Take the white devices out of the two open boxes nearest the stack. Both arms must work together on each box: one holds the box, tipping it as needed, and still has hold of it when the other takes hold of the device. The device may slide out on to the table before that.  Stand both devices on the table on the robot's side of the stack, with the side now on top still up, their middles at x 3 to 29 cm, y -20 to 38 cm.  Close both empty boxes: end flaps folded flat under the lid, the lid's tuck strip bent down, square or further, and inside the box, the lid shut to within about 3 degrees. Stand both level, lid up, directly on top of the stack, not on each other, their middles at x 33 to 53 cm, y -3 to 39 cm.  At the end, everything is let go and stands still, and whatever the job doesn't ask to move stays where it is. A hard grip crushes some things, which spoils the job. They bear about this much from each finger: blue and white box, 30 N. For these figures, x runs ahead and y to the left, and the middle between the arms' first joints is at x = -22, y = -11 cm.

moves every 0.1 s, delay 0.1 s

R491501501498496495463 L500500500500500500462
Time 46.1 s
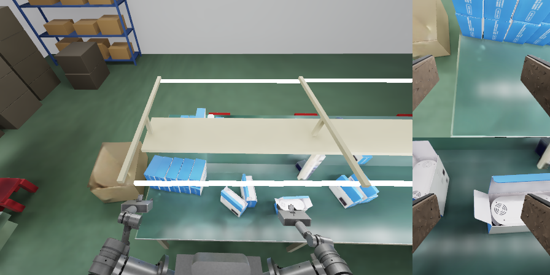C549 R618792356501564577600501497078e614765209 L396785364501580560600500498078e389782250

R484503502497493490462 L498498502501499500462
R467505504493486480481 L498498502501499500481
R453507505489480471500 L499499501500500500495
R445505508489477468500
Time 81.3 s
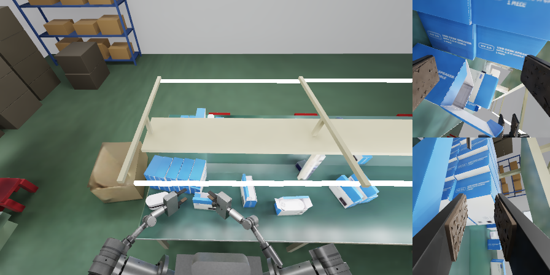C549 R498790376433524570505407537025e603785250 L458810385570528566504407536078e360772257

R499514500
R500511500
R500508500
R500506500
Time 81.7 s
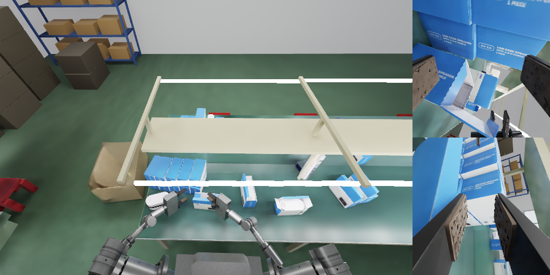C549 R497795376433524570506408538025e605786251 L458810385570528566504407536078e360772257

R500504500
R500503500
hold
hold
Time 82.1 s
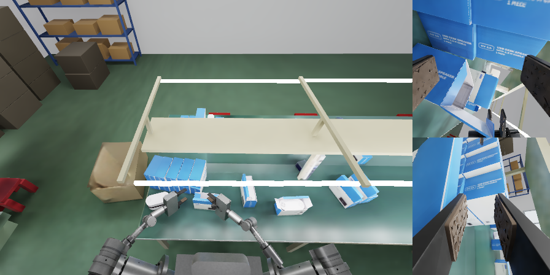C549 R497797376433525570505408538025e606786252 L458810385570528566504407536078e360772257

hold
hold
R500496499 L500501500500500500491
R500491498 L501503500500500500491
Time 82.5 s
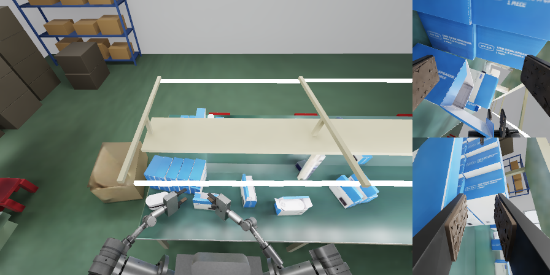C549 R497797376432524570505408538025e606786251 L457810385570528566504407536075e360772258

R499487489 L502505500500500500482
R499485480 L503507499500500500482
R499498474 L503508499500500500482
R498511471 L503508500500500500482
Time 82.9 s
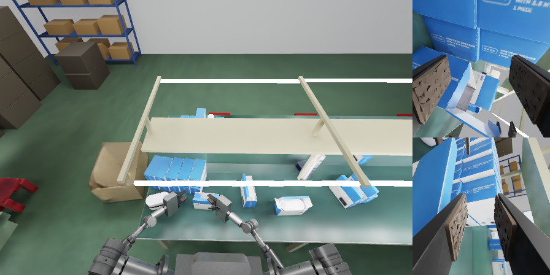C549 R497792370433524570506407537025e604785246 L457812386569528566503407536050e359772258

R500516491 L503508500500500500482
R501516513499500500500 L503509500500500500484
R502512528497500500500 L503509500500500500492
R502509535496499500500 L503508500
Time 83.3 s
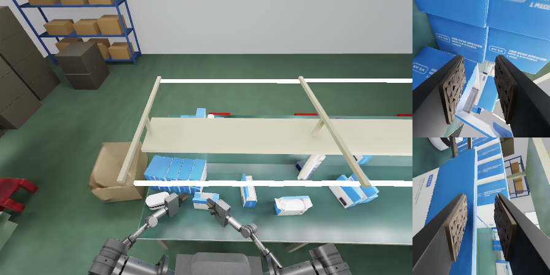C549 R496798369432525569505408539025e606784246 L458816385569528566503407536026e358771260

R502514535495500500500e503505539 L503508500
R502521532494500500500 L503509499
R501521523496500500500 L503508500
R501522516496500500500 L503508500e499500506
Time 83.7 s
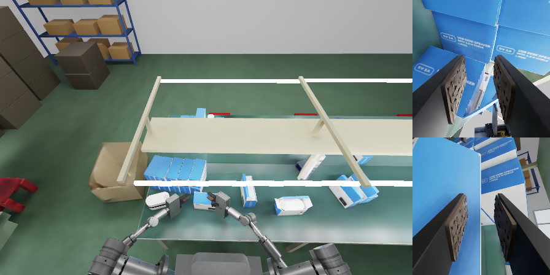C549 R498806382432530567505411546025e608787261 L460819385569528566503407536025e357771263

R501518509497500500500 L504508500
R501513505498500500500 L503509500
R500509503 L503509500
R500507501 L503508500e509505497
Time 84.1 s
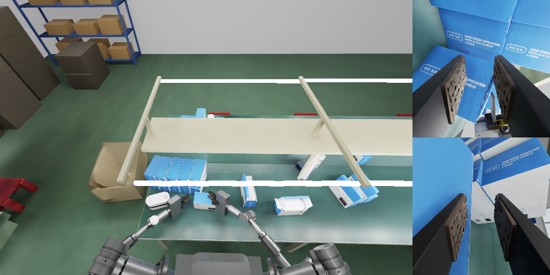C549 R498813386432533565505413550025e609787267 L462823385570528566504407536025e359772264

R500505500 L503508500e510505496
R500503500499500501500 L503509499
R500497500 L504508499
R500493500 L505507500
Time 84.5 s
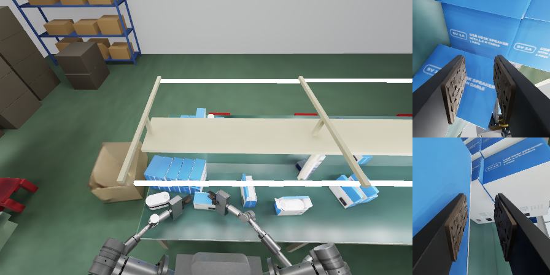C549 R498814387432533565506414550025e610787268 L464826385570528566504407535025e364775262

R507489499501500500500 L505508500
R514486497 L506507500
R532494493504498500500 L506506500
R548503489506497501500 L506506500
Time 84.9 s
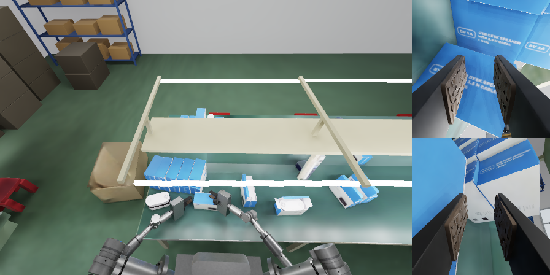C549 R502809385431531565506413548025e616785267 L465830384570528566504407536025e368777261

R554509489506498500500 L505504499
R554510490506498500500 L503502499
R530526493504498500500e556467546
R514542500503499499500
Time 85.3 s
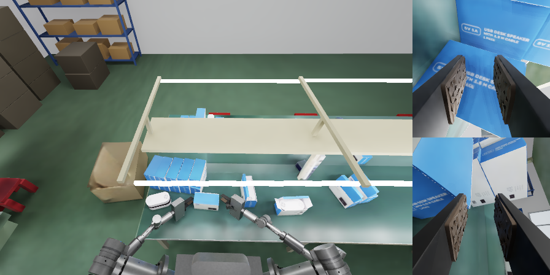C549 R523814380429525566506409541025e647776277 L467831384570528566504407536025e371778260

R498539501
R491536501
R491523500
R492507501
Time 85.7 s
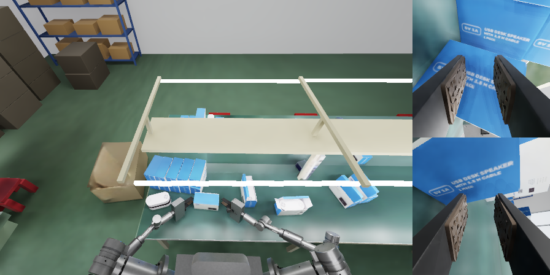C549 R523830380428525565504408539025e649773289 L467831384570528566504407536025e371778260

R496501501
hold
hold
hold
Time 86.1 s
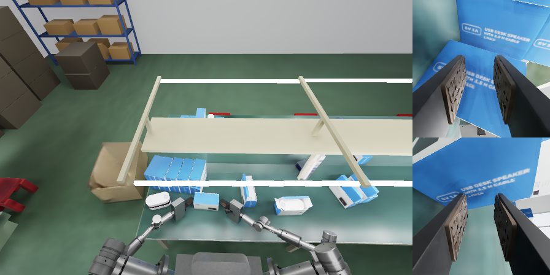C549 R521832379428525565504408539025e647773290 L467831384570528566504407536025e371778260

R499500500 L501500500
R498500500 L502500500
R496500499 L504500500
R495500500 L506500500
R494500500 L507500500
R493500500 L508499499
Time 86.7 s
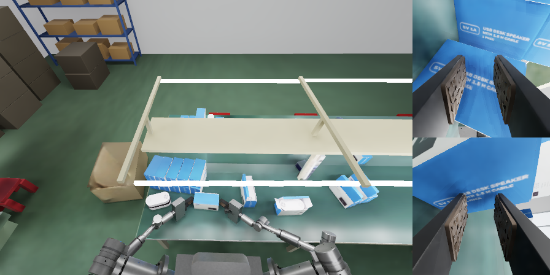C549 R519831380428524565505408539025e646774289 L468831384569528566503407536025e371778261

R493499500 L507499499
R494500500 L507500499
R496500500 L505500499
R497500500e496503495 L504500499
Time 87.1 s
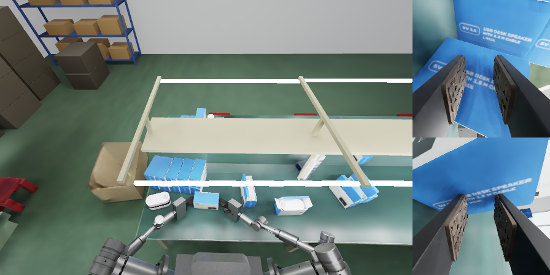C549 R518831381429524566505408539025e644775289 L469831385568529568503407536025e370778263

R498495499 L504495499
R498490499 L503491499
R495478499 L499478498
R492467499 L499467499501500499500
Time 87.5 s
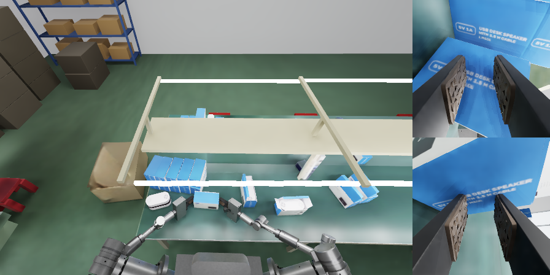C549 R518828382429525566504408538025e644776286 L469828385568528568503407536024e363774268

R494479500 L496480499500500502500
R487473499499499501500 L486473499498499502500
R477454499 L481454498
R476446500500498501500 L478448500499499500500
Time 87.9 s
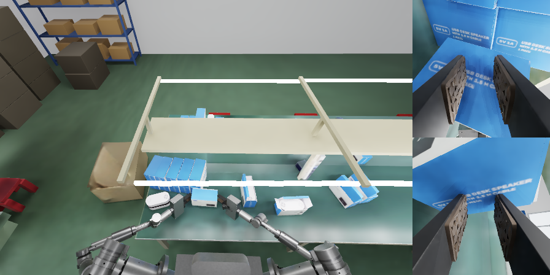C549 R514815382429525566504408539025e640779279 L464815386566529569504407536024e343758288

R475448498 L478449498500499500500
R475448500500498501500 L478448498500499500500
R474448499500498502500 L478448498500498501500
R475448499500498501500 L479450498
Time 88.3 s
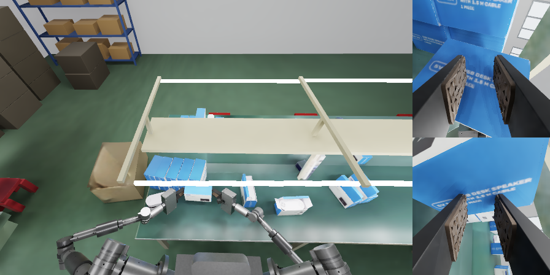C549 R504793383427524564504408539025e624785271 L454793386564530571503407536024e330737294

R476450499500498501500 L480452498500499500500
R482464499 L486465498
R488476499500498501500 L492478498
R494489499 L498489498
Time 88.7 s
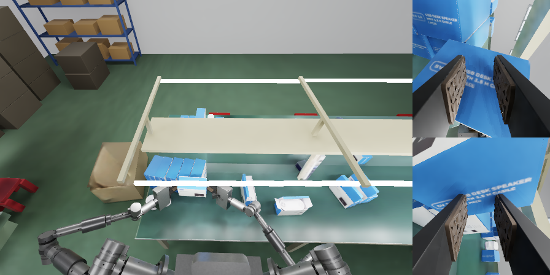C549 R496775383425524562503408539025e612786272 L446775386562530573503407536024e323720296

R497496499 L502497498e500494504
R498499498 L503500498e500497504
R499500498 L502499498
R498499499 L502499498
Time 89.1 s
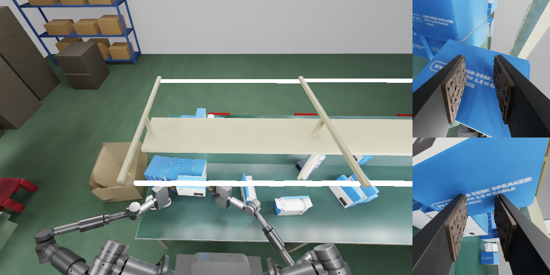C549 R495774383425523561503408539025e611786274 L446774386562530573503407536024e322717296

R498499499 L503499498
L503499498
R499499499 L503499498
R499499498 L503500498
R498499498 L502500498
R498500499 L502499498
L503499498
R499499499 L503500498
R498499506 L502500505
R497500513500501500500 L502499512
R496499528 L501499527
R496499540500501500500 L500499540
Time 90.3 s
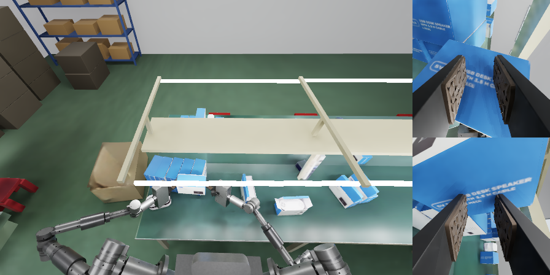C549 R495774388425524562503408539025e610786277 L445774391562530573503407536024e323716299

R495497546500501499500 L501497547e510492533
R495498549500502499500 L501497549e512490535
R495498550 L500496550
R494499549500501500500 L500497549
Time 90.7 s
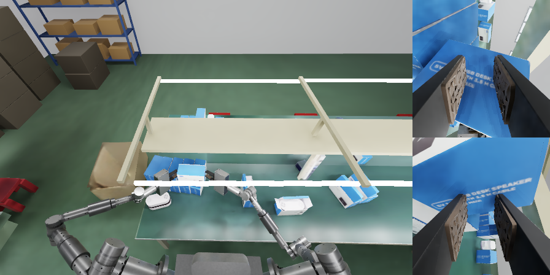C549 R494774408427525564503408539025e607782294 L444774411562530572503407536024e327715311

R495497550500502500500 L501497550
R495497550 L500497550e517498529
R495501542500501500500 L501501541e516502524
R496505535 L502505534
